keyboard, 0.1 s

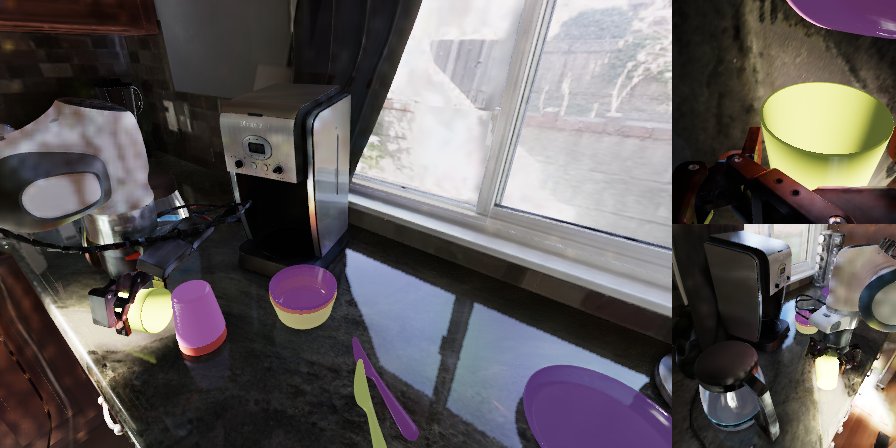R -326 396 412, -11 99 3, -18 1 -98, 88. Camera 426, 0 47 88, 100 -1 0

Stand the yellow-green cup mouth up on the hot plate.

> w1 x4
